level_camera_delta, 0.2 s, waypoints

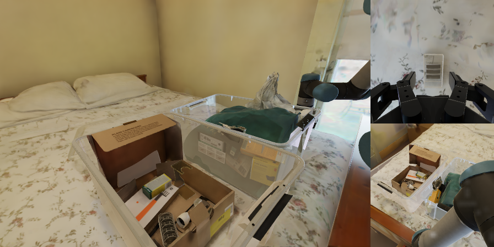R 619 454 877, 6 100 -1, -84 5 54, 55. Camera 453, -1 41 91, 100 2 0

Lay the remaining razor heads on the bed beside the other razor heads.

R499493502501500500501
